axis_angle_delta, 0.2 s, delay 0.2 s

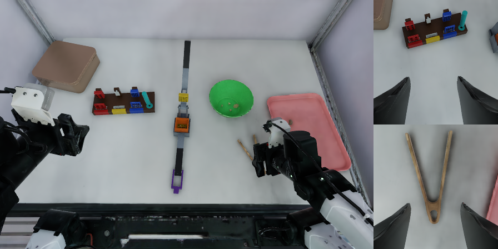R 211 -255 53, 63 16 -76, 28 -96 3, 60. L 231 269 249, 89 -18 -42, -20 -98 0, 61. Camera 1 4 715, 44 -2 -90, 0 -100 2

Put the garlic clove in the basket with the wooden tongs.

right position: 0.3 0.6 -0.7; rotation: 0.61 -0.44 0.66 3.3; gripper: 6.1
left position: 0.0 0.0 0.0; rotation: -0.03 -1.00 -0.03 0.1; gripper: 6.1
